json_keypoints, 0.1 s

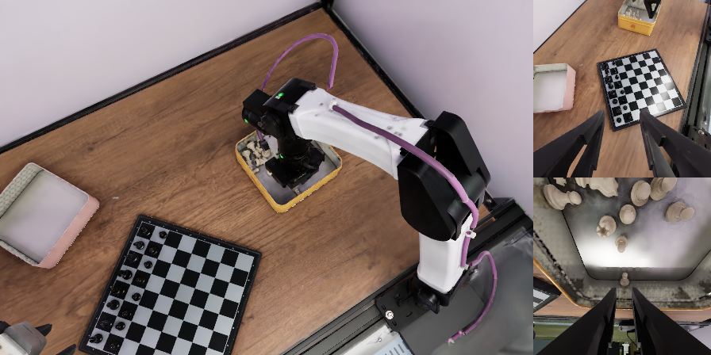R 320 -198 58, -23 -1 -97, 8 -100 0, 19. L 258 272 204, 27 -61 -75, -91 -42 1, 44. Camera 152 -9 750, 29 -19 -94, -52 -86 2
{"right": {"points": [347.5, -196.5, 174.6, 318.5, -178.5, 57.9, 321.6, -217.7, 57.7]}, "left": {"points": [225.5, 345.3, 293.2, 229.3, 258.9, 204.1, 286.9, 285.8, 203.2]}}

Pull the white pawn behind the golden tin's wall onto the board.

{"right": {"points": [349.9, -198.5, 156.3, 322.0, -180.1, 39.4, 325.1, -219.0, 39.0]}, "left": {"points": [225.7, 345.3, 293.1, 229.4, 259.0, 204.0, 286.9, 285.8, 203.0]}}
